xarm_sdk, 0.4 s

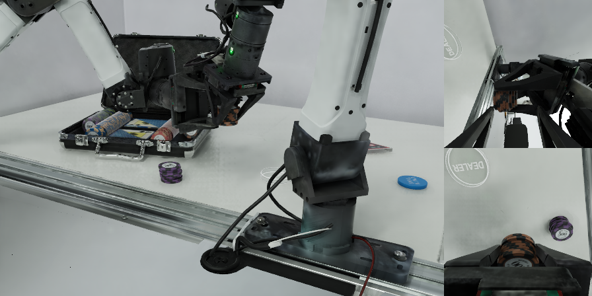R 181 -164 119, 13 31 -94, -92 38 0, 39. L 177 -134 131, -43 -90 2, -2 3 100, 65. Camera -497 -514 318, 84 44 -32, 47 -88 1
right.set_servo_cartesian([181.4, -164.3, 118.7, 179.8, 19.6, -112.5])
right.set_gripper_position(351)
left.set_servo_cartesian([176.8, -134.4, 130.8, 88.9, -1.8, -25.4])
left.set_gripper_position(583)

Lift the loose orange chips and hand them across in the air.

right.set_servo_cartesian([182.2, -163.8, 120.2, 179.8, 20.0, -112.4])
right.set_gripper_position(260)
left.set_servo_cartesian([187.8, -148.9, 122.3, 90.1, -0.2, -21.7])
left.set_gripper_position(586)
